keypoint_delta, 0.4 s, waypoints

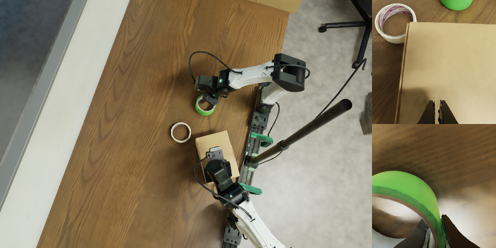R 115 1284 444, -15 98 11, 55 -1 83, 10. L 111 1188 141, -15 77 62, 97 -1 25, 6. Camera 1322, 0 97 24, 100 0 0

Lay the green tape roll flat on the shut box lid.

R494483501500499509489500493 L447476545522501500510500504
